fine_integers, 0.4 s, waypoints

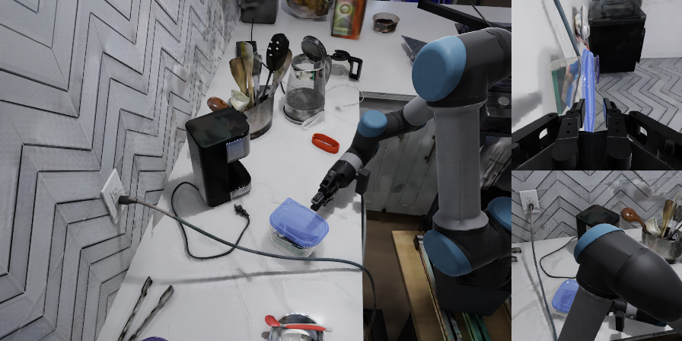R 458 -80 89, 50 86 -7, 4 6 100, 24. Camera 500 686 976, 12 -69 -71, -99 -17 -1
45847,-8006,8928,5491,19994,18635,2410

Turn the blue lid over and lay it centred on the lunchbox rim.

45862,-8130,9023,5429,20016,18585,2406
